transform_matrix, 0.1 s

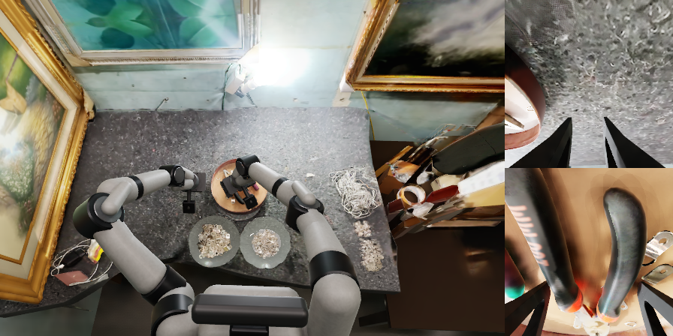R 494 81 16, 20 12 -97, -55 84 0, 72. L 475 232 62, 34 1 -94, -1 100 0, 25. Camera -48 -11 1160, 48 3 -88, 5 -100 0
right matrix: -0.815 -0.545 0.195 0.494 -0.531 0.838 0.123 0.081 -0.231 -0.003 -0.973 0.016; gripper: 0.072
left matrix: -0.939 -0.014 0.342 0.475 -0.012 1.000 0.009 0.232 -0.343 0.004 -0.939 0.062; gripper: 0.025

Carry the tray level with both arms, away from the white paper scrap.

right matrix: -0.817 -0.543 0.195 0.494 -0.529 0.840 0.122 0.081 -0.230 -0.003 -0.973 0.016; gripper: 0.074
left matrix: -0.939 -0.013 0.343 0.476 -0.010 1.000 0.010 0.232 -0.343 0.005 -0.939 0.062; gripper: 0.026
